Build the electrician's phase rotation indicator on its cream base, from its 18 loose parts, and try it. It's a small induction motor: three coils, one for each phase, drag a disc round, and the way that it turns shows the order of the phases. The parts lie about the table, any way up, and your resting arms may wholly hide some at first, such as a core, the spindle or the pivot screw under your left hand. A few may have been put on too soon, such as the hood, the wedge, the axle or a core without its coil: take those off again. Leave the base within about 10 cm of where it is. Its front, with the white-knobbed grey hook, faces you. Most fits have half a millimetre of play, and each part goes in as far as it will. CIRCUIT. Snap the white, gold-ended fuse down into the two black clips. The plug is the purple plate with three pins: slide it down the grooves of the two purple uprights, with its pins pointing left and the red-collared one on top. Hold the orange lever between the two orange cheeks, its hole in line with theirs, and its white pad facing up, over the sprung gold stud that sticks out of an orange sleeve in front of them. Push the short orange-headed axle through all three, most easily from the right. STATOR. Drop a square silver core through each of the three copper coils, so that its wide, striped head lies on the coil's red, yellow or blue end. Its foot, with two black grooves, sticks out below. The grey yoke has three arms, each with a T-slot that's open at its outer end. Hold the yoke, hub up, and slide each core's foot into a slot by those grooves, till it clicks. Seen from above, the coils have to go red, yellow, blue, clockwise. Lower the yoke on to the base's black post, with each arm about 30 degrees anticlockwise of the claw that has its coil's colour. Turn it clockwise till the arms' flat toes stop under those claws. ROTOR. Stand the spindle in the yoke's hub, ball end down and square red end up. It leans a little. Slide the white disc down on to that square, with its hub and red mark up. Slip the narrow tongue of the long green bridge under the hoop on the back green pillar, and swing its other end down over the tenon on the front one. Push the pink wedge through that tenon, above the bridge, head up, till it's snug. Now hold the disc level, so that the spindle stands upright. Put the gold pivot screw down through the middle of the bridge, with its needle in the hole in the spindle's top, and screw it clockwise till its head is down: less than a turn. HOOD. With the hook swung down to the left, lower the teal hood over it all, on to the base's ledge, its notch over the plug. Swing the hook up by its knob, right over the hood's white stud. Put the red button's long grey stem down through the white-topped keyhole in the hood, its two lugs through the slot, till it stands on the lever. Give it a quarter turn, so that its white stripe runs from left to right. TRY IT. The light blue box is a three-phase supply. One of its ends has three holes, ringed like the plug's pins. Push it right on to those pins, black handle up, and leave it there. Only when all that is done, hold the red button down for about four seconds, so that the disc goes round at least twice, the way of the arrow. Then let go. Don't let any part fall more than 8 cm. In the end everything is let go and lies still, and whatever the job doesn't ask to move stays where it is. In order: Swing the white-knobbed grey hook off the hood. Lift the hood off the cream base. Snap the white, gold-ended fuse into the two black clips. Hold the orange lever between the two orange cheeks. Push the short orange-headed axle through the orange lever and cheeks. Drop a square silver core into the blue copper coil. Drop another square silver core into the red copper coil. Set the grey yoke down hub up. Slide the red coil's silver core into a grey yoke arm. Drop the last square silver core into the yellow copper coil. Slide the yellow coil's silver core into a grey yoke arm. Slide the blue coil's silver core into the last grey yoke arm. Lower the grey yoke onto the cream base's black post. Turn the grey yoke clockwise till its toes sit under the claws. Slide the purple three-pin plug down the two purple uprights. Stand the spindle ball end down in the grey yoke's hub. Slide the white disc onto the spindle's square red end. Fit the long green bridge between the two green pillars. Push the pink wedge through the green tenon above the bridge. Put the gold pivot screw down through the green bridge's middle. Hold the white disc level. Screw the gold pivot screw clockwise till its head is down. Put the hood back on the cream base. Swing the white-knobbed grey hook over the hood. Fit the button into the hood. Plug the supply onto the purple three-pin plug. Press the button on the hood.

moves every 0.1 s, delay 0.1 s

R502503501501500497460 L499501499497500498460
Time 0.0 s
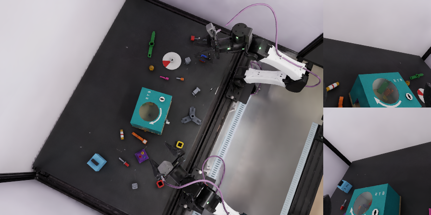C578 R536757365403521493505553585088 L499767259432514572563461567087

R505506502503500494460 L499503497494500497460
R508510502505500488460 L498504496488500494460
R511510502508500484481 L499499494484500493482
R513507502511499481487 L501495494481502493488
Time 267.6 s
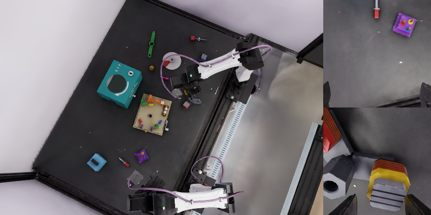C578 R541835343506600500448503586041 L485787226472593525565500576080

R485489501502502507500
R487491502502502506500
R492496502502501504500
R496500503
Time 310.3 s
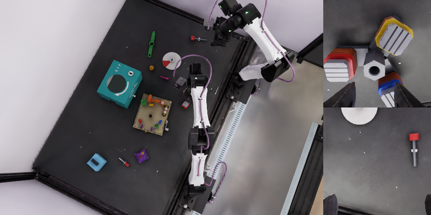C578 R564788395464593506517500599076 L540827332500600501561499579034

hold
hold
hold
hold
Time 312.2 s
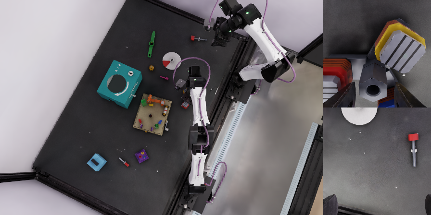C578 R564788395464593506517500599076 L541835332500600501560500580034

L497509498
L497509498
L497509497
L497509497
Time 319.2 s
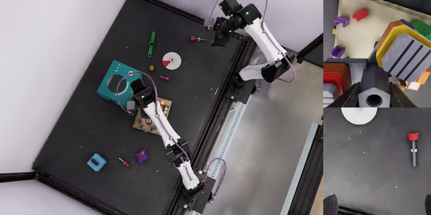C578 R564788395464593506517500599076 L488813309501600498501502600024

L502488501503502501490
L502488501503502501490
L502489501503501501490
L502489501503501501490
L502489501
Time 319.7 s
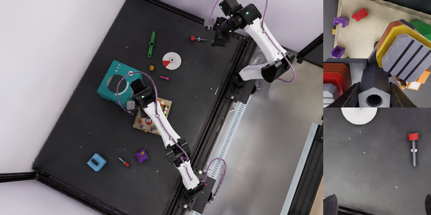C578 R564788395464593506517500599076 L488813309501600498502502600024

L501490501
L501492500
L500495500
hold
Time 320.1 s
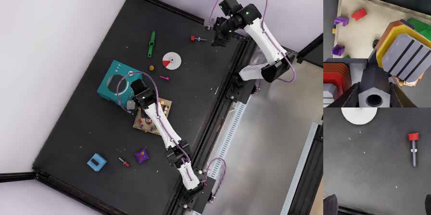C578 R564788395464593506517500599076 L488810309500600501503499600024

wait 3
L501505501
L503508501500500499490
L502514501
L502520500
L501526500499502499490
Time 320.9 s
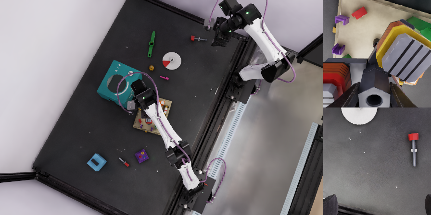C578 R564788395464593506517500599076 L489811309501600500503500600024

L499528502500505500490
L498528503501507501490
L498527503502508501490
L498522503502507501490
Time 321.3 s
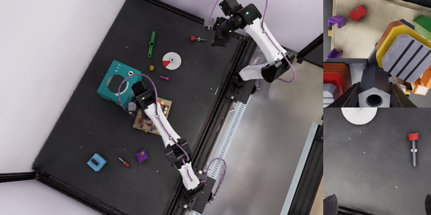C578 R564788395464593506517500599076 L489820308502600498508502600024

L498517503503506502490
L498513503503505502490
L499513502502505501490
L499512502501504501490
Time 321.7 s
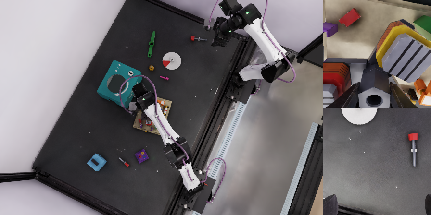C578 R564788395464593506517500599076 L489824309501600499512501599024

L500513501
L500515500
L501516499
L501513499
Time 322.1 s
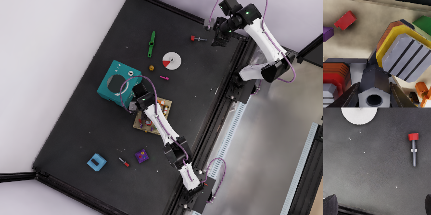C578 R564788395464593506517500599076 L489826309501600500515500599024

L500511499
L500509499
L501508498
L501508497
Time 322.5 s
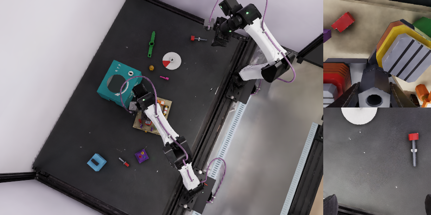C578 R564788395464593506517500599076 L489826309501600500515499599024

L501508497
L501507498
L500503499
hold
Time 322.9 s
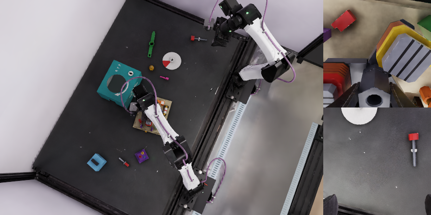C578 R564788395464593506517500599076 L489828309501600499515500599024

hold
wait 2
L500501500
L500501501501500501490
L500502501
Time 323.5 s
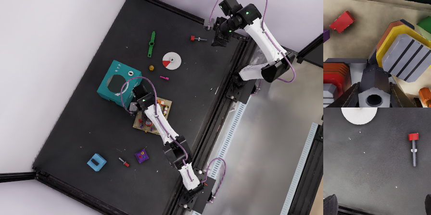C578 R564788395464593506517500599076 L489829309501600500515500599024

L501503501
L500502502
L500502501
L500504501
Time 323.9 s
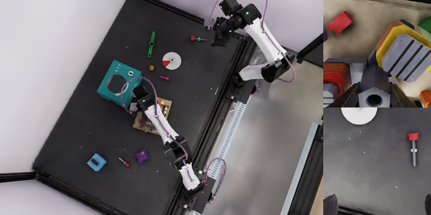C578 R564788395464593506517500599076 L489830309501600500515500599024

L500505500
L500507500
L500509500
L500510500
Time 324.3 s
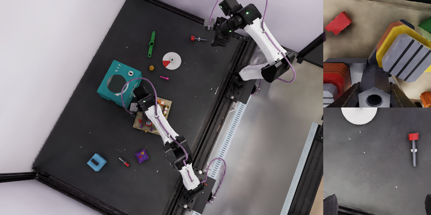C578 R564788395464593506517500599076 L489831309500600501515499599024

L500512500
L500512501
L500511501
L500510501
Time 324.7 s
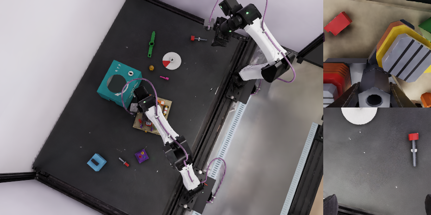C578 R564788395464593506517500599076 L489831309500600502515498599024

L500510501
L500510500
L500510501
L500509500
L500509501
L500508500
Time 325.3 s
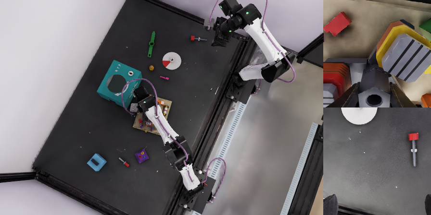C578 R564788395464593506517500599076 L489832309500600502515498599024

L499508500
L500507500
L500507501
L500507500
L499507500
L500507500
L499503500
L499499500498499499490
L499499500498503499490
L499499500498506499490
L499499499499511500490
L499498499499515500490
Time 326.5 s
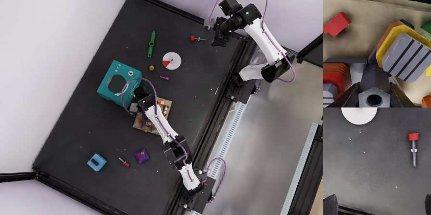C578 R564788395464593506517500599076 L489833309501600501516499599024

L499499499499520500490
L499499499499524500490
L499500499499527500490
L499501499499529500490
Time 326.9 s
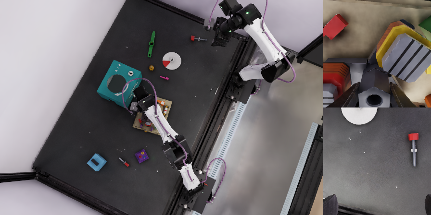C578 R564788395464593506517500599076 L489833309501600501524499597024

L499502498499527500490
L499503497499524500490
L499502497499520500490
L499502497499517500490
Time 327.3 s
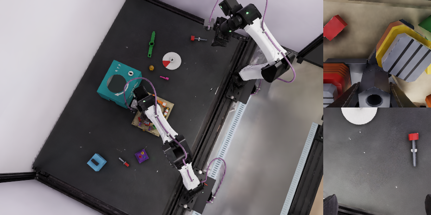C578 R564788395464593506517500599076 L489833309501600501538498593024

L499502496499514501490
L499502496499513501490
L499502496499513501490
L499502496499513501490
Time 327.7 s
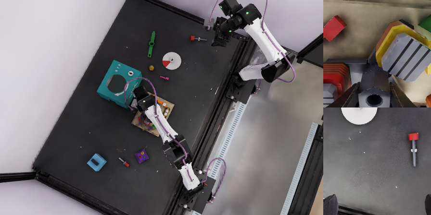C578 R564788395464593506517500599076 L489833309501600501539498592024

L499502496498513501490
L499502496498513501490
R494505493499497502464 L499500498499505500490
R488509487499495503464 L500499500500497500490
R479516477499490507477 L500499500500497500490
R471517471499487511500
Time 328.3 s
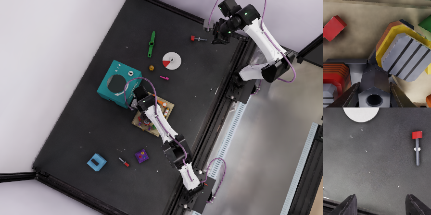C578 R563792392465594503513502599041 L489833309501600501539498592024

R471511475500488513500
R468510476499487516500
R465511475499485517500
R468510477498486516500
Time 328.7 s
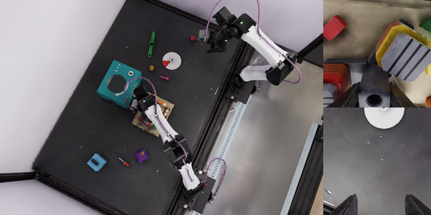C578 R557799384458591496500504600041 L489833310501600501538499593024

R466508475498484517500
R464507474497482519500
R470505478498485517500
R469506476497482518500
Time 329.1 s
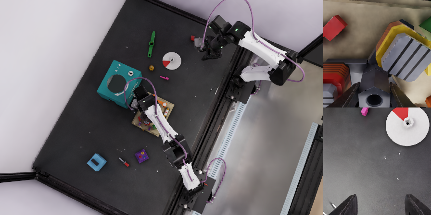C578 R551805376451586485485509599041 L489833310501600501538499593024

R467505474498480520500
R464508468497476521500
R463510465496474522500
R462509466495473523500 L500499500
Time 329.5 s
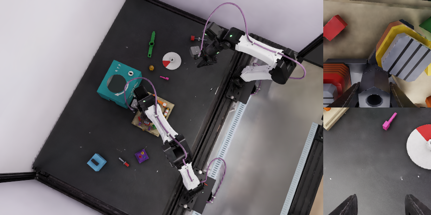C578 R544810368445579473468510594041 L489833310501600501538499593024

R462510466494473523500 L499500500
R462509465494473523500
R462507464494473524500
R462507463493472524500
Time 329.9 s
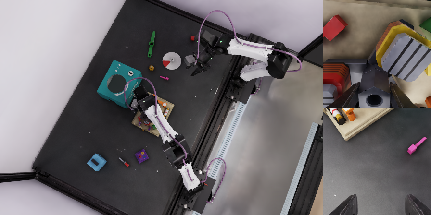C578 R536818359443569455447511584041 L489833310501600501538499593024

R463507462493472524500
R464507461492473524500
R466507460491474524500
R473500469493479521500
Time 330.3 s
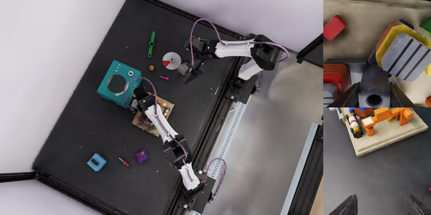C578 R526825349448558437428509569041 L489833310501600501538499593024

R475499470493481520500
R477496472494483518500
R477497472494483517500
R479496475494485515500
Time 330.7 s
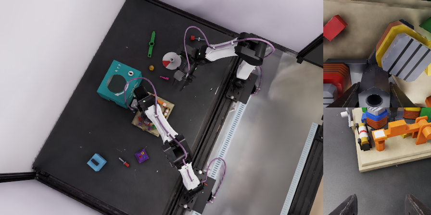C578 R522831342453550427419507558041 L489833310501600501538499593024

R479491480495488515500
R480487483495489515500
R482486484496490514500
R484487485496491512500
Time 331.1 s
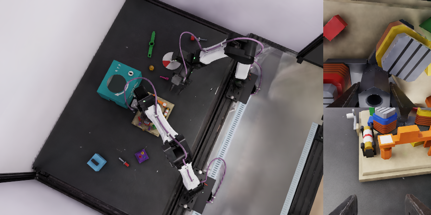C578 R518833339455546423415504552041 L489833310501600501538499593024

R486488485496492511500
R488488485496492510500
R488489486496492510500
R488488488496493509500
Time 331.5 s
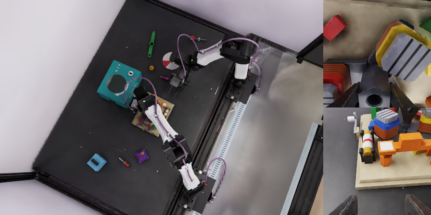C578 R516834336457543421413501548041 L489833310501600501538499593024

R490487490496494508500
R492486491496495507500
R493486491497495507500
R494486491497495506500
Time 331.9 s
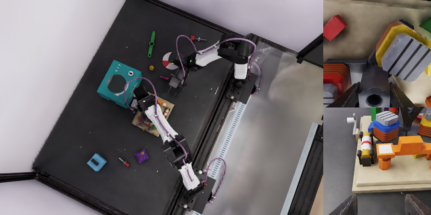C578 R515834335457542420412499547041 L489833310501600501538499593024

R495487491497495506500
R495489493497496505500
R497493496498497503500
R499497498
